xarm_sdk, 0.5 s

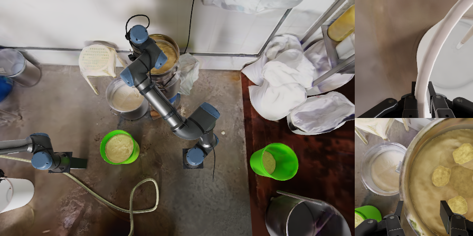R 551 -201 838, 27 15 -95, 44 -90 -2, 49. L -108 1037 170, -8 1 -100, -98 18 8, 14. Camera -100 -391 1772, 28 -1 -96, -3 -100 1
right.set_servo_cartesian([551.3, -200.9, 838.4, -179.0, -18.3, 26.0])
right.set_gripper_position(473)
left.set_servo_cartesian([-108.4, 1036.6, 170.5, 175.1, -0.2, -100.4])
left.set_gripper_position(134)

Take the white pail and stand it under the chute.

right.set_servo_cartesian([551.4, -200.8, 838.3, -178.9, -18.3, 26.0])
right.set_gripper_position(468)
left.set_servo_cartesian([-109.9, 1036.6, 182.2, 167.9, -0.4, -100.3])
left.set_gripper_position(4)
